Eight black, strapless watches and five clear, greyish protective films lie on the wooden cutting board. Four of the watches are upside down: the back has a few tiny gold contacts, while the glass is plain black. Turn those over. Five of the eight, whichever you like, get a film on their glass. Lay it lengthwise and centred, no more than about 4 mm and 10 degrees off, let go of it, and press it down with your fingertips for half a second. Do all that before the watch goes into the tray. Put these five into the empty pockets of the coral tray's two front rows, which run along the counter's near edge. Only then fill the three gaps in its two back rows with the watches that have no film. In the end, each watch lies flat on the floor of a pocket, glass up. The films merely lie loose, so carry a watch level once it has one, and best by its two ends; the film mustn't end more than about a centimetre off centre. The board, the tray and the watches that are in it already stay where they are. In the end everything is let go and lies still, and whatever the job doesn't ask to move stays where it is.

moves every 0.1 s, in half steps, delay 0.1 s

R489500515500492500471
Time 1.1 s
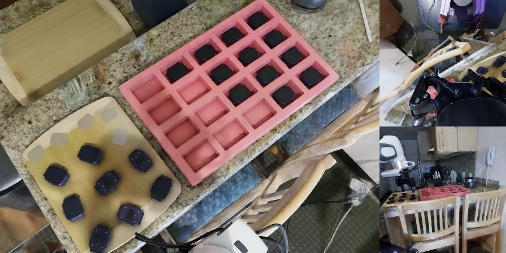C569 R514676251503599517400503503089e491604121

R478500531498484500471
R460500553496470500473
R449498575496462502484
R457498569494468502494
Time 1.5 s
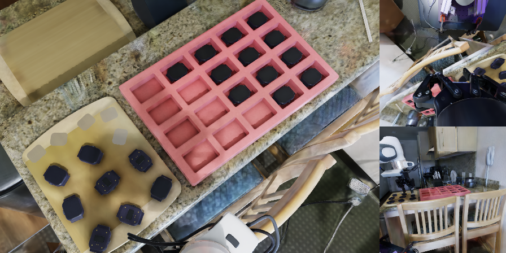C569 R510677254503599517400504495063e494603123

R455498577494466504500
R452498583494462504500
R457496575494466504500
R452496581494464504500
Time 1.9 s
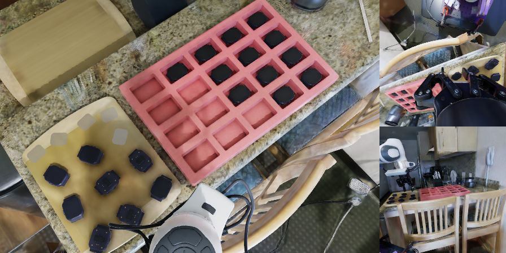C569 R503677262501599515403504477060e498596133

R448496585494460504500
R455496579494466504500
R452496583494464504500
R450496587494462502500
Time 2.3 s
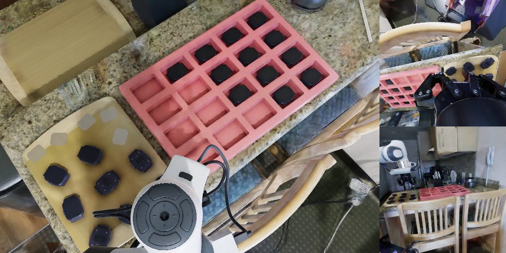C569 R496677272499599512409504459060e500591145

R455496579496466502500
R450498585496464502500
R448498589496460502500
R455498579496466504500
